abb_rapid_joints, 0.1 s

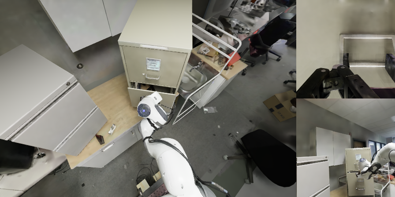R joints -10 10 -13 -112 -37 158 52, 672 -298 364, 47 -48 -74, 70 71 -2, 53. Camera 284 -8 1178, 42 -28 -86, -55 -83 0
MoveAbsJ [-9.8,10.2,-13.5,-112.2,-37.0,157.7,52.0], vmax, fine, tool0;
g_MoveTo 53.4;

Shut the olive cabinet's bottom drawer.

MoveAbsJ [-12.6,18.4,-12.8,-102.2,-32.3,160.3,47.2], vmax, fine, tool0;
g_MoveTo 52.6;
